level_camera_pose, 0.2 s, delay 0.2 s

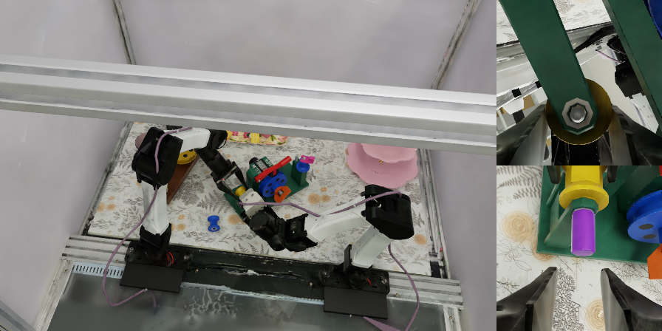R 21 1139 718, -42 35 84, 78 -34 53, 31. L -27 1152 805, 61 70 -36, 76 -41 50, 39. Camera 1262, 0 78 62, 100 0 0
R505785429458535584578466553031 L493788451561570464576459550039

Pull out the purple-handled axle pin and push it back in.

R506784430459535584578465552032 L493788451561570464576459550000
